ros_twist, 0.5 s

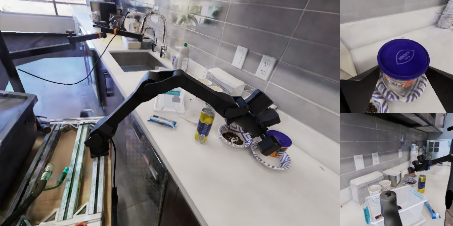R 593 -242 102, 79 -32 -52, -37 -93 0, 75. Camera 30 -504 494, 37 74 -57, 92 -37 12

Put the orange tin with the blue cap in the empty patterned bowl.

twist: {linear: {x: 0.001, y: 0.001, z: -0.003}, angular: {x: 0.00, y: 0.01, z: -0.01}}
gripper: {position: 0.060}
